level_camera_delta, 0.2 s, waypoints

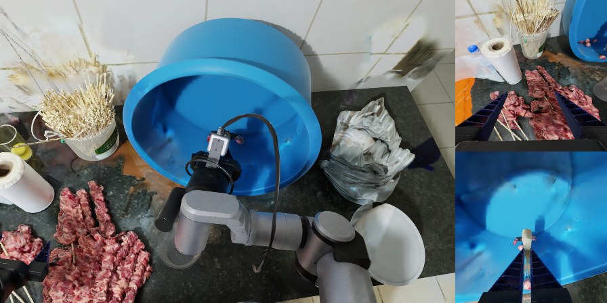R 78 748 391, 24 43 87, 97 -4 -25, 12. L -364 763 139, 7 58 81, 99 2 -10, 103. Camera 959, 10 89 45, 99 -12 0

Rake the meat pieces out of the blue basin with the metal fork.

R500501500500500500488
